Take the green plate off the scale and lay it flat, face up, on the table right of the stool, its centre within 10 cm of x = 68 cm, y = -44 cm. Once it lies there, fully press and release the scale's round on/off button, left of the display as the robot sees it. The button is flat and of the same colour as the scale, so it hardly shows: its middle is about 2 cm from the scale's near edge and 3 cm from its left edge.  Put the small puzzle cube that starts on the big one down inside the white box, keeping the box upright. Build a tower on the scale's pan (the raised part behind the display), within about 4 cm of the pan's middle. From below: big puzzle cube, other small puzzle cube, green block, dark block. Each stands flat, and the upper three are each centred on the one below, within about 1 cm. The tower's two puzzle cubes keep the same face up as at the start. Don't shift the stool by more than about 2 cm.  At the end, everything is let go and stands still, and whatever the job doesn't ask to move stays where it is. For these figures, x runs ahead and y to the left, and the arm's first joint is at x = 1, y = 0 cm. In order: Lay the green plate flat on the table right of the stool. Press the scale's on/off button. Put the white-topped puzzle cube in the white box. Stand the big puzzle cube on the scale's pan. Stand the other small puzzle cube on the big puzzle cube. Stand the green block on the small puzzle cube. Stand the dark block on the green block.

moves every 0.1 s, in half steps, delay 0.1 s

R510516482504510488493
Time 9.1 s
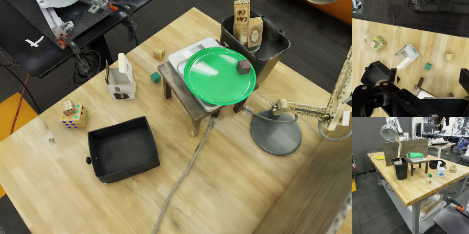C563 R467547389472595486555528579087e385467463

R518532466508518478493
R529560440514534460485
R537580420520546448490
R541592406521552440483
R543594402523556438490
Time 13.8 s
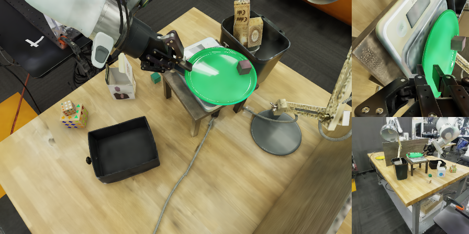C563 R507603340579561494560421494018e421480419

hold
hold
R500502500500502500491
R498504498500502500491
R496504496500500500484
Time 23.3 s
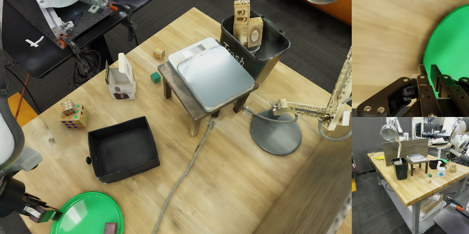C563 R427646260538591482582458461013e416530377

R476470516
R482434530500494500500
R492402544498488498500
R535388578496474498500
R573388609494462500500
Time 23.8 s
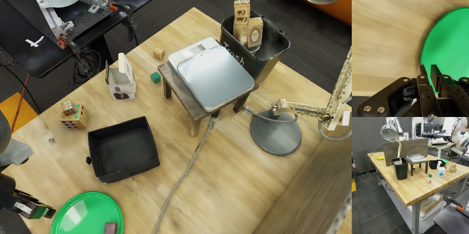C563 R425637263539590483584457467013e416522380

R603398635494454500500
R617408649494450502500
R615412653492448502500
R605412649490448502500
R597414645488448502495
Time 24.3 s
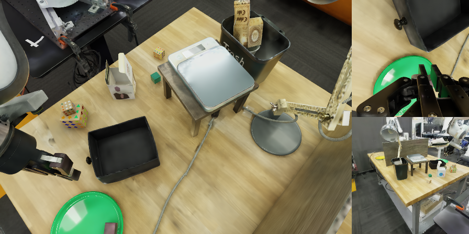C563 R448619285544590493590456499013e420501393

R593416641488450502495
R595422639486450500500
R597428637486450500500
R599438635486450500492
R599446633486450502492
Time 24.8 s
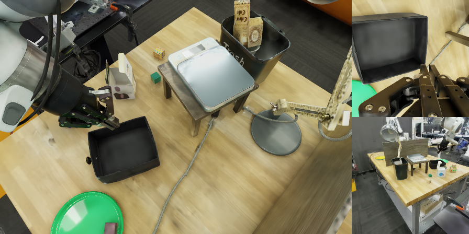C563 R471605310545589503583457535005e420486409

R601456631484450502495
R603464627484450502500
R603474627484452502500
R603482623484452500500
R605488621486452500500
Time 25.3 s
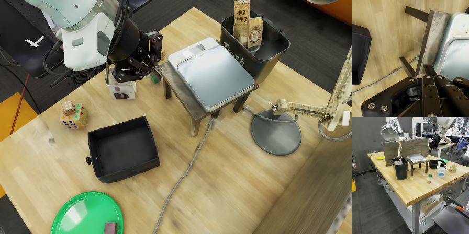C563 R494597337542590513565461566000e420479420

R605494619486452500500
R605498615486454500500
R607500613486456500500
R595512595486460500500
R583522579488462500500
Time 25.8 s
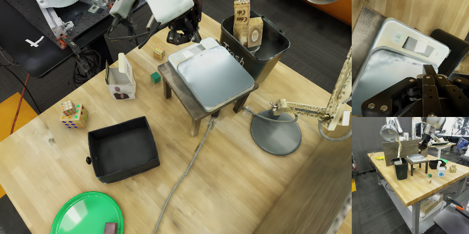C563 R518596365536591520535466587000e423478427

R554534541488468500500
R532548510490474500500
R516544484492486500500
R510534470496496502500
R512522468
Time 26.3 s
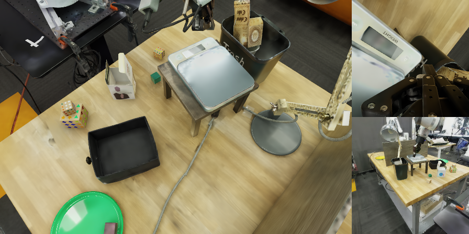C563 R522601373533592522521470593000e426479428

R514514468
R514510468
R512512470
R510512472
R506510480
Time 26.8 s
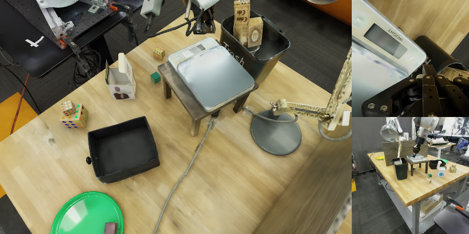C563 R523602369532592521521471593000e428480427

R504506490
R504502498
R502496504
R502494506
R500494506
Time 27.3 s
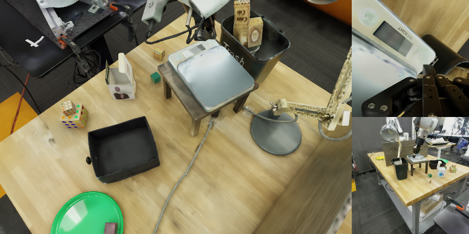C563 R524603368532592521522471593000e429481426

R500496506
R500496506
R500496506
R498496506
R498496504
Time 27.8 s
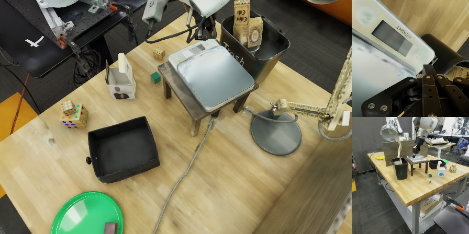C563 R524603368532592521523471593000e429481426

R496496502
R496496502
R496498502
R496498502
R494500504
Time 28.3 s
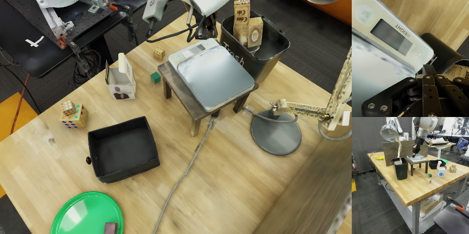C563 R524602368533592521523471593000e429481426

R494502504
R494502504
R496502502
hold
hold
hold
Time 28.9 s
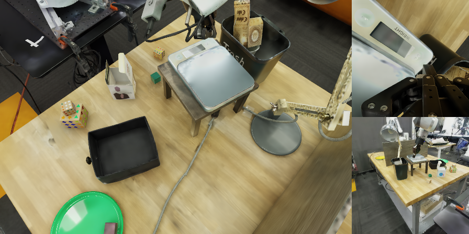C563 R524602369533592521523470593000e429481426

hold
R500514496
R500528494
R500528494
R502526492
R506520492
R508516490
R508514490
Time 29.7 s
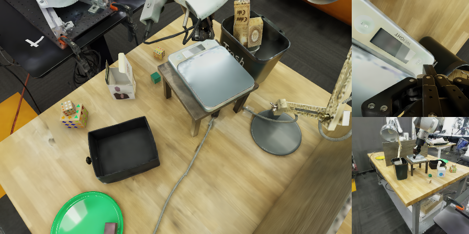C563 R523604369532592521524470592000e429481426

R508514490
R508512492
R508510492
R510504494
R510510494
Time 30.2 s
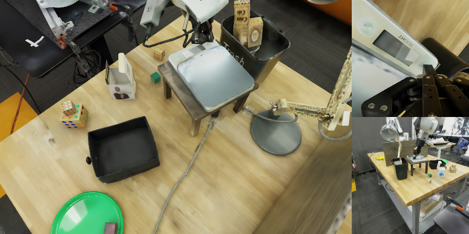C563 R523606368532592521523471593000e430482425

R508516496
R504522498
R502518498
R498514500
R496518502
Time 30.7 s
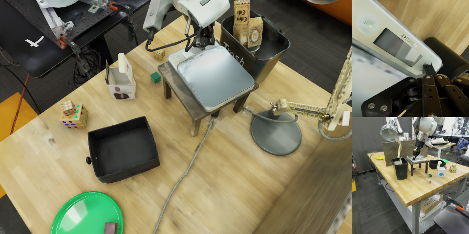C563 R524608368533592521523471593000e431483425

R494524504
R490528506
R488532508
R488532508
R486532508
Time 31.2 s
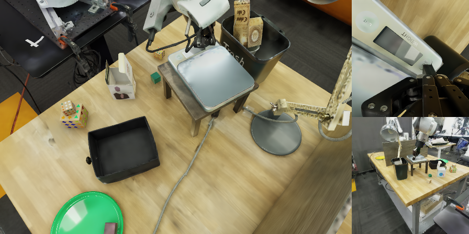C563 R524608368534592521522471593000e431483424

R486532508
R486532508
R486530508
R486530508
R486530508
R486530508
R486504508
R486478510
R448464500496492506514
R410450493494486508500
R360454483490478512507
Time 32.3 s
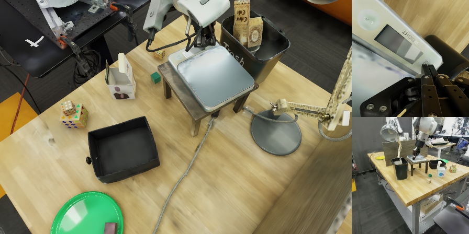C563 R523607366533592520520473594013e429482425

R320460482490474514500
R298470482490470514504
R292476488490470514507
R296482488490468514510
R302488488490468514505
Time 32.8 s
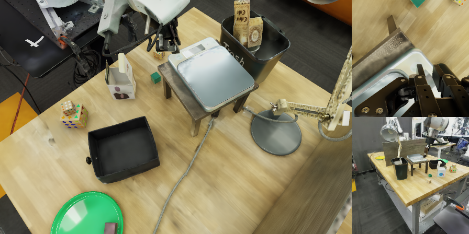C563 R490603356523596516505483598021e417476427

R308494484490466514512
R312502478488466514507
R318510470488466514512
R324516462488468514506
R332524452488468512511
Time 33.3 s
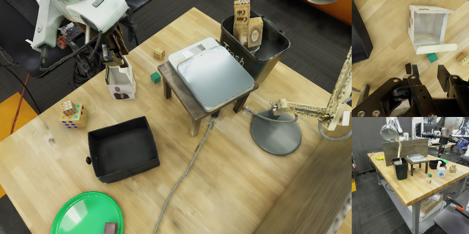C563 R457606346512599511486490599038e409473426

R337532444486468512507
R343540437486468512515
R347550433486470514510
R367560441488472514507
R386566449488472514500
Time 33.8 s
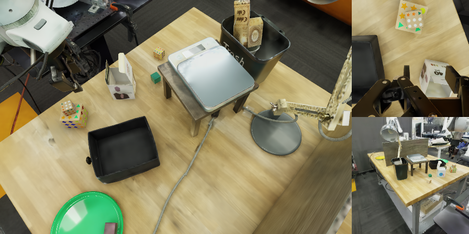C563 R432613334506600505471497596054e407475421

R424562467490476512500
R454556480492478510500
R478534492496486508500
R492516500498490506500
R496500502500494502500
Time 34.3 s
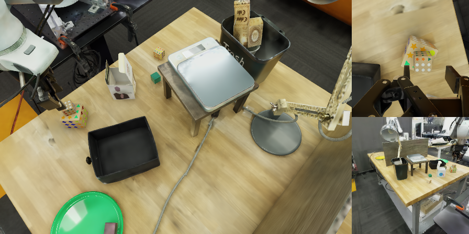C563 R423623329501600501461500592054e410478415

R498492500
R496490500
R496492500
R496492502
R496492504
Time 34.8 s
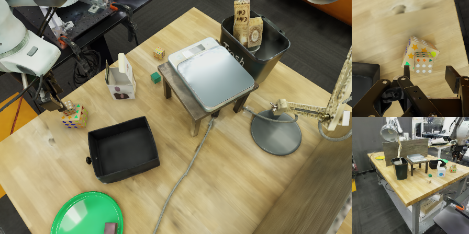C563 R423623329500600500459500591054e410479414

R498494504
R500494504
R502494506
R502496506
R500498508
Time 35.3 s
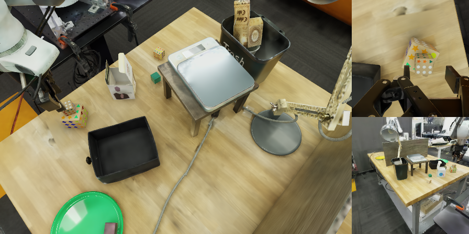C563 R422623329500600500458500591054e409478414

R500500508
R498500506
R498500506
R498500504
hold
